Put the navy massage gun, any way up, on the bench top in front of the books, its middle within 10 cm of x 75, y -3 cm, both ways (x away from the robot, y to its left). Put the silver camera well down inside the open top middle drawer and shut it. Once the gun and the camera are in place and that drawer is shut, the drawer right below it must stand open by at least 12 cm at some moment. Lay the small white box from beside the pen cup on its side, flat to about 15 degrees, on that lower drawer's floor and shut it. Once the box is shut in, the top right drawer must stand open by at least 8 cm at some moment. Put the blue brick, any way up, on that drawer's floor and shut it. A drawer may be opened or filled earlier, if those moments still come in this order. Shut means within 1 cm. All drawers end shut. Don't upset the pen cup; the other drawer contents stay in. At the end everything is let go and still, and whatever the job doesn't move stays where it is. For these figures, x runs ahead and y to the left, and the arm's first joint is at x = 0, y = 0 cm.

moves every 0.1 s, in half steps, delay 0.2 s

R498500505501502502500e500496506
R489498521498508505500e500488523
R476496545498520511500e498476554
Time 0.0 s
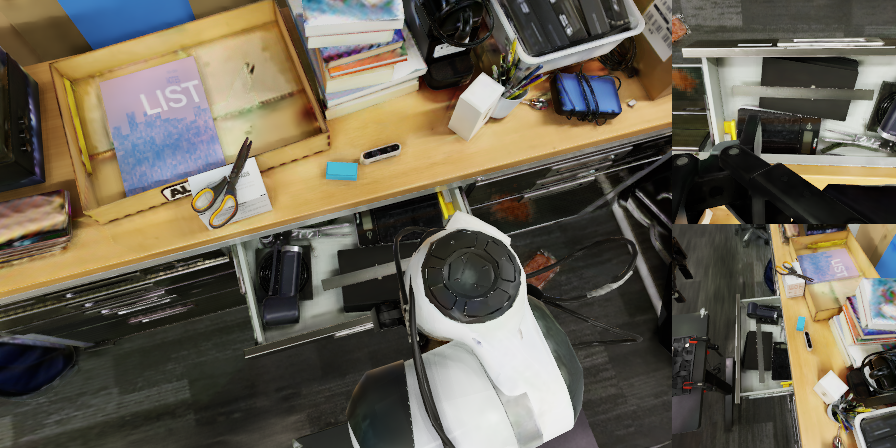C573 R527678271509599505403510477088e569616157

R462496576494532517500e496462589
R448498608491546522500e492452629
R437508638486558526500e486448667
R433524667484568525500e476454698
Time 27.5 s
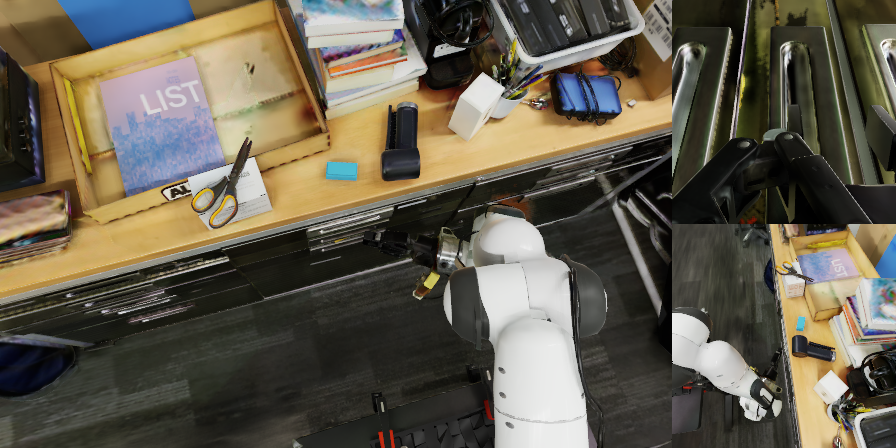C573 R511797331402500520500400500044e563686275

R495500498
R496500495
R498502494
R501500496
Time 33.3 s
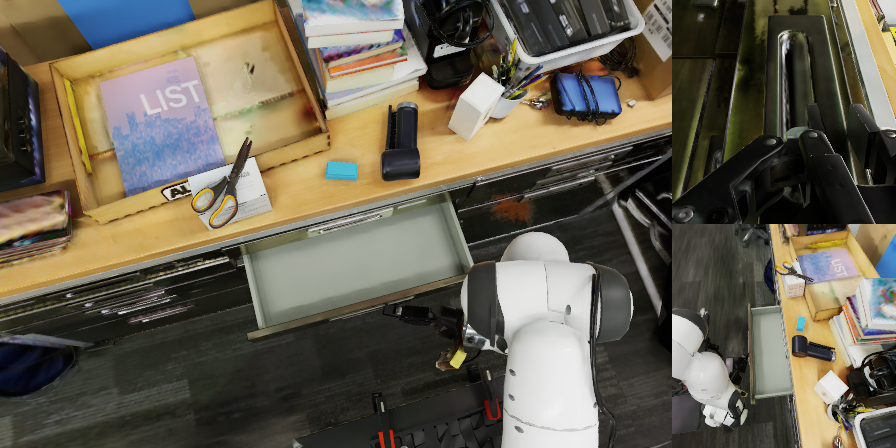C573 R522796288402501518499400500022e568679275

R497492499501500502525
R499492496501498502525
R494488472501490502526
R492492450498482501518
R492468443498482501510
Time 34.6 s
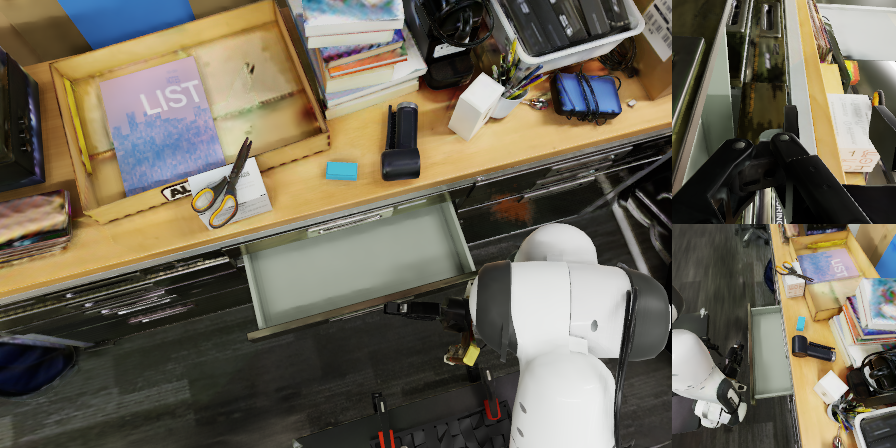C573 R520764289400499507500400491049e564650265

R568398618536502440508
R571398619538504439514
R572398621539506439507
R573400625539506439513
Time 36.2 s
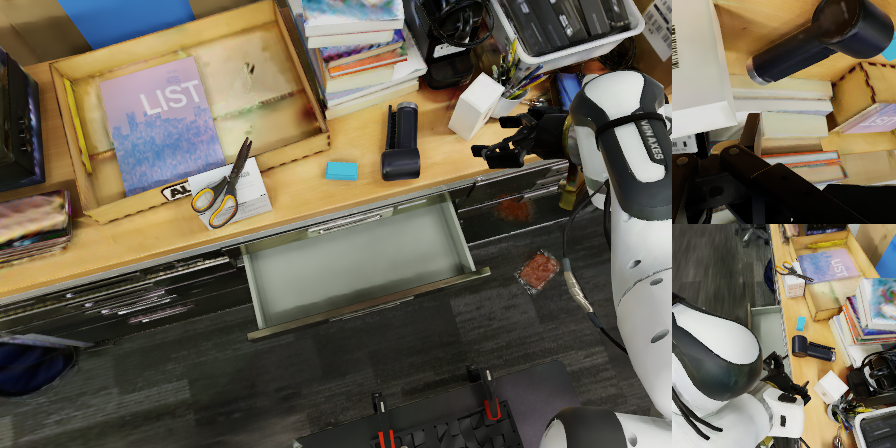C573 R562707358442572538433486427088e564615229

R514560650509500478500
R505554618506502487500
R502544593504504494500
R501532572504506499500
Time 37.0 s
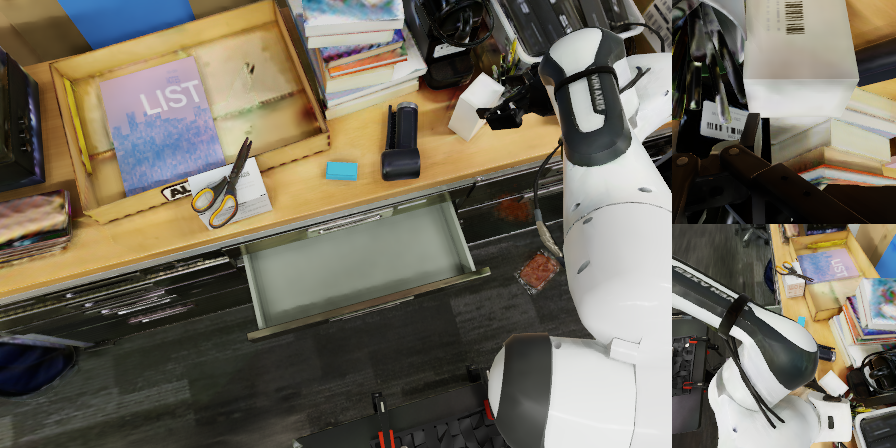C573 R566712377452577542434499425088e559624243

R496520536
R498518524
R501510515
R502502506
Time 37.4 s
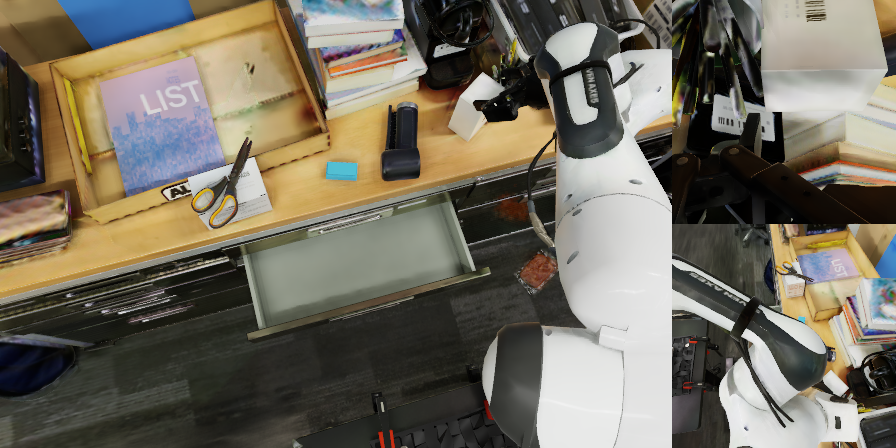C573 R565715381453577543433501426088e558626246

R502496499
R501494496
R500494494
R497496492
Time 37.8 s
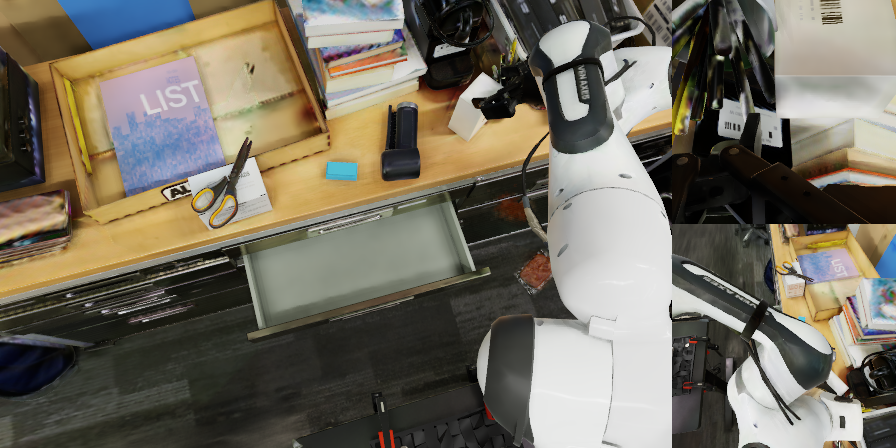C573 R566715383453577544433501426088e558627247

R497496492
R497496492
R497496492
R497496492
R497498492
R497500492
R497502492
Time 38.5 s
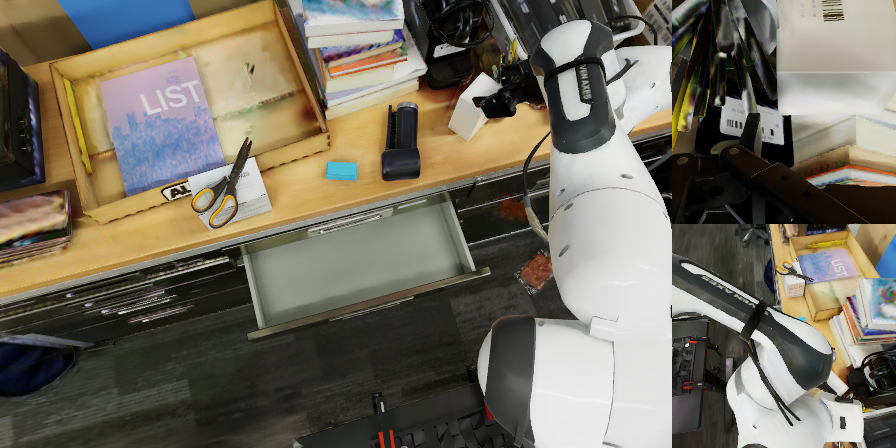C573 R566714383453577544433501426088e558627247

R497504492
R498502494
R499502496
hold
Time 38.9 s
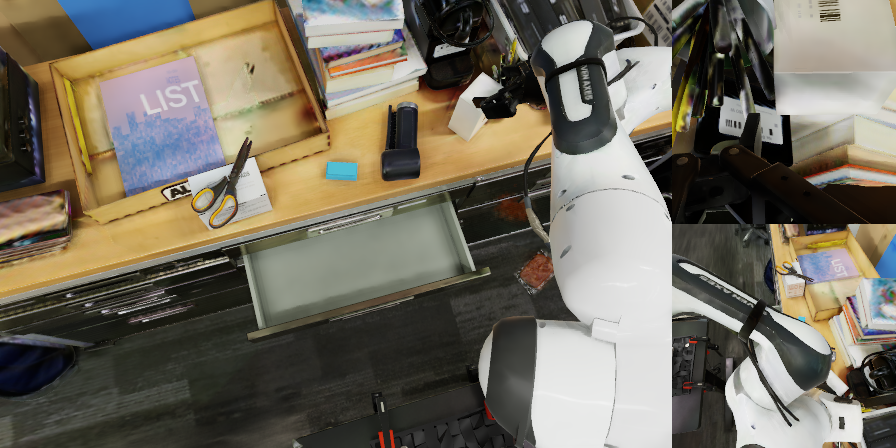C573 R565714382453577544432501426088e558627247

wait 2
R506508498500498500500
R511516496500496500500
R511524496
R510532498
R510536503
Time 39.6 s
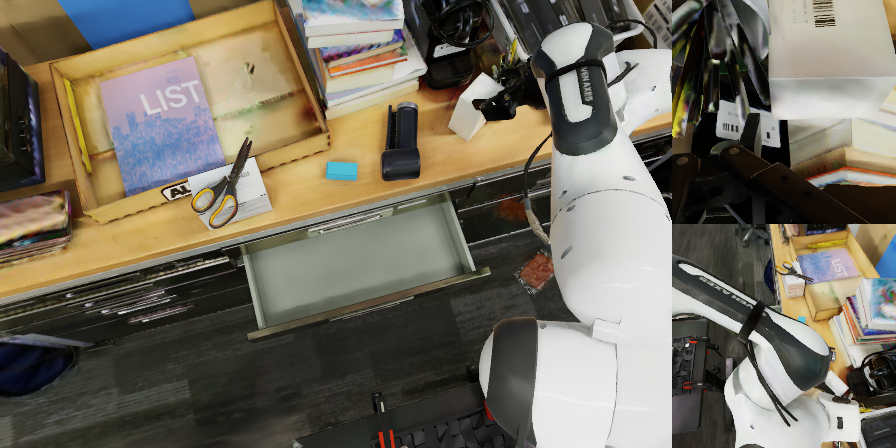C573 R565716381453577543433500426088e558627247

R509540507
R509542512
R507542514
R508532516
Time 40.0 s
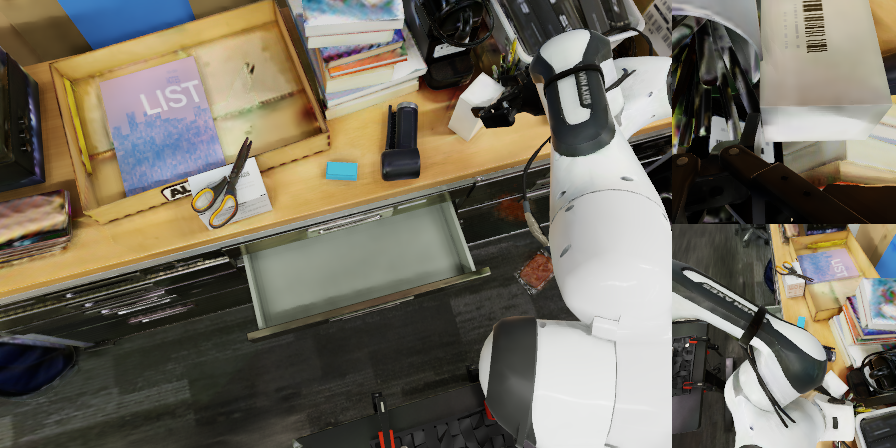C573 R565720379452577542433499425088e558627247

R511522517
R511514517
R511510517
R511510517504500501460
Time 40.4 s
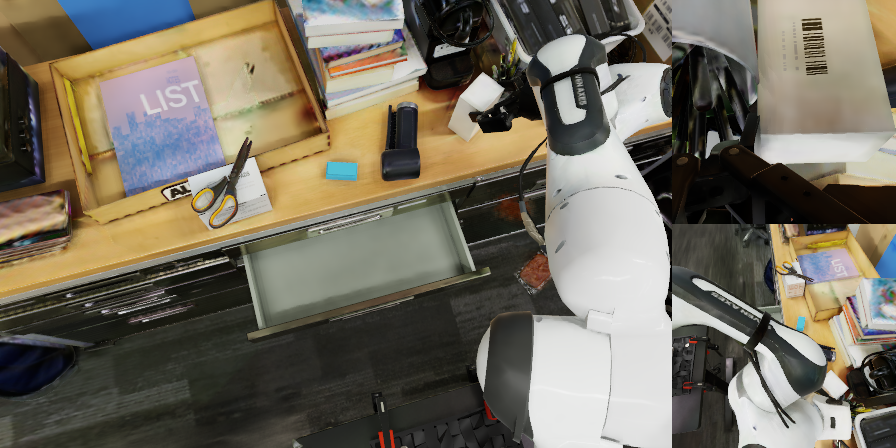C573 R565723379452577541434499425088e558628248

R511512517504500501460
R510512516504500499460
R505510513502498499460
R502508512501498497460
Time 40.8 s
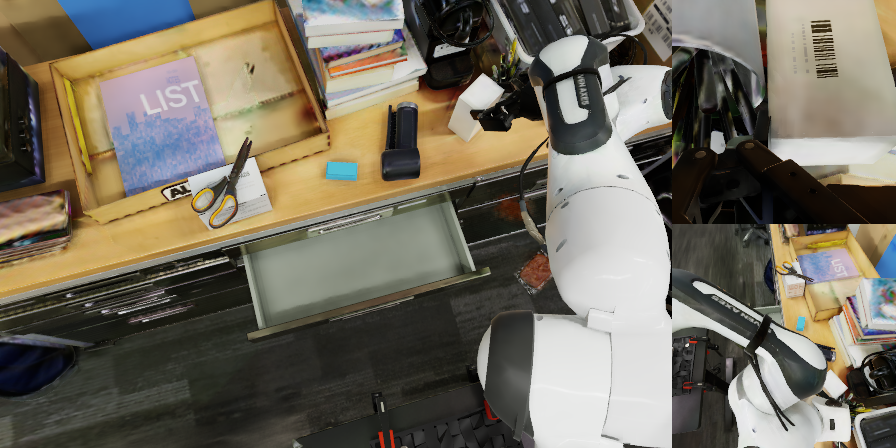C573 R566723380452576543433499426074e558628249

R502508510501498497460
R501508508499500498460
R502508506
R501508504
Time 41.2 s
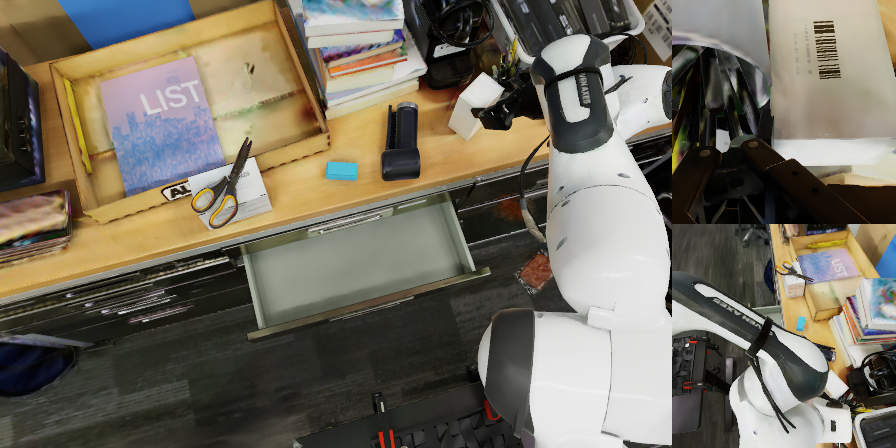C573 R566723381452576543434500425074e559629249

R501508504
R501508502
R500508500
R502508499
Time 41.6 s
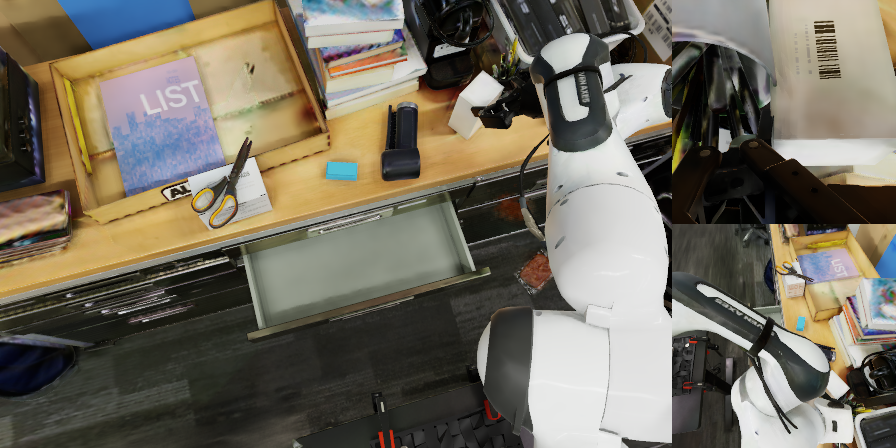C573 R566723381452576543434500425074e559629250

R502508499
R492482490496502499490
R482456481494504500490
R478446457482516502490
R475438432470526507490
R480444399457538509490
R488460368447548513490
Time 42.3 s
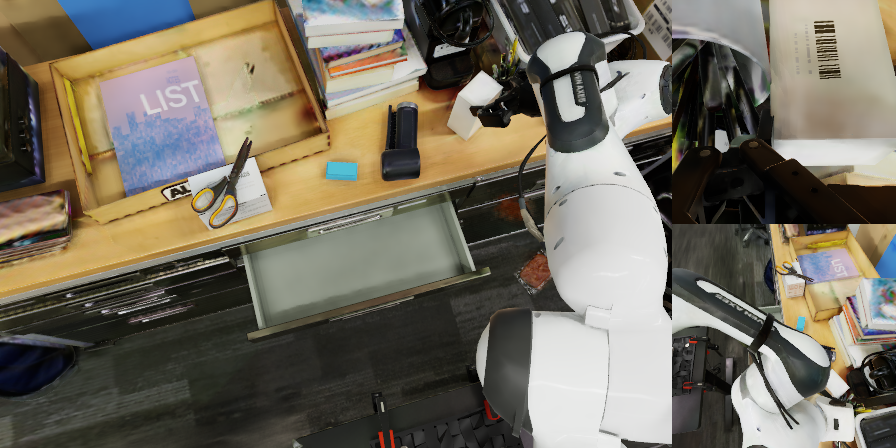C573 R565721379454579540429494430074e558627247

R494476349440556517490
R494486338437558519490
R492490333433560520490
R489490329432560523490
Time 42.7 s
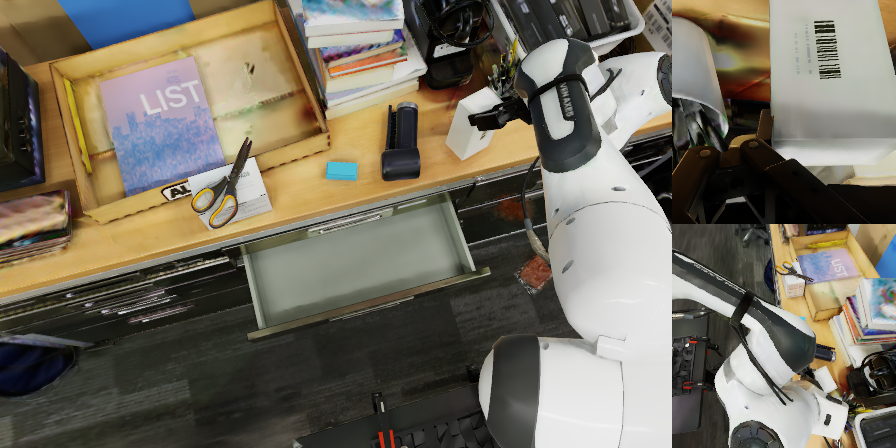C573 R565720367459586530416477451074e557622240

R488490332432560523490
R484496329432560523490
R477508338429560522490
R470518347431560521490
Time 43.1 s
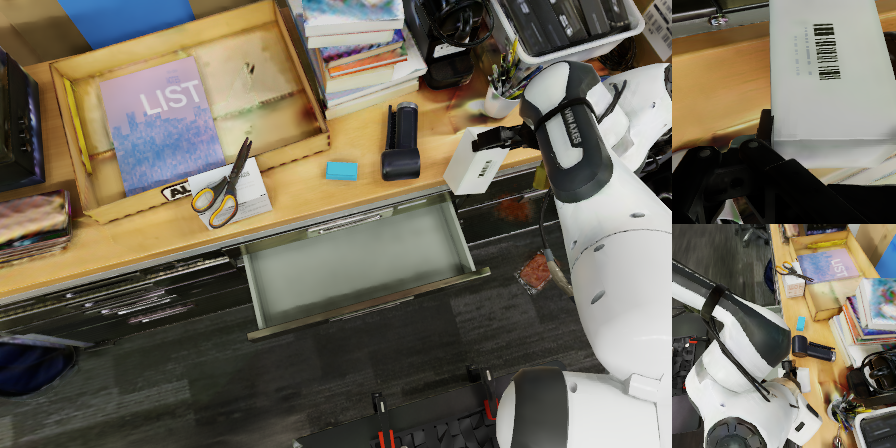C573 R566722349458589515409459488074e559617233

R457534365431560521490
R449548378430560519490
R437568397428560520490
R427584416428560520490
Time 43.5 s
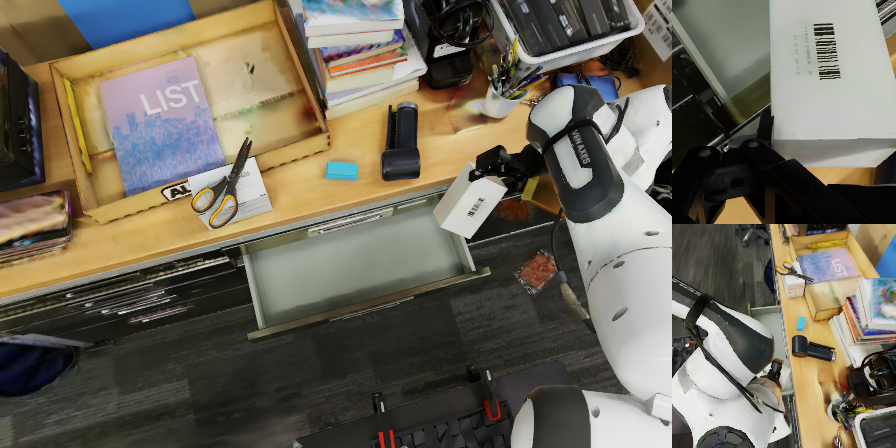C573 R563728332452588499416454529074e560616231

R418604434430560517490
R412618447427560516490
R408624453427560516490
R410624458428560518490
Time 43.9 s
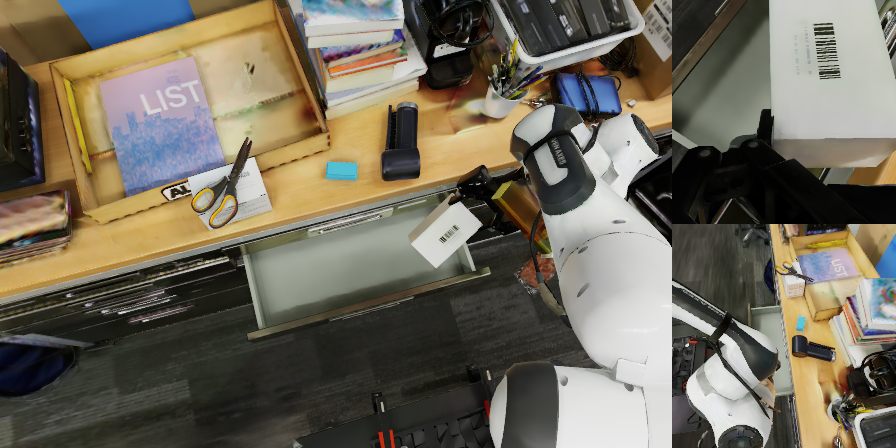C573 R552744323442580488434463565074e556622239

R419618466431558516490
R427610474434554518490
R441604485446544515490
R452602496456534514490
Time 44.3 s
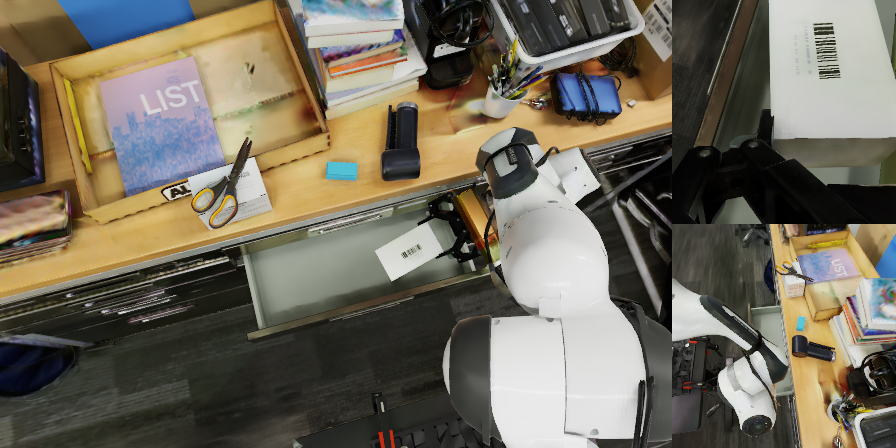C573 R539767318432571482459484590074e550634252

R467600508469522509490
R476598515479514508490
R483588519487508505490
R488578519489506504490
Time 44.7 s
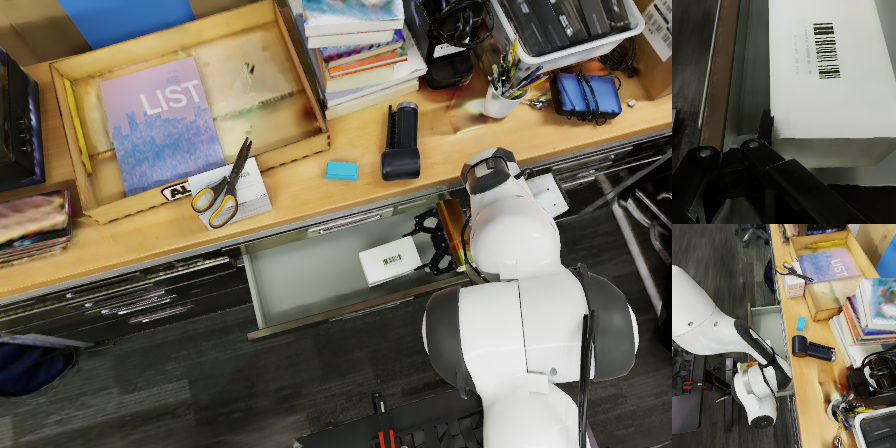C573 R534790317427565480472497596074e548650264

R491556516492504503490
R492538514495502504490
R494518513
R495504510
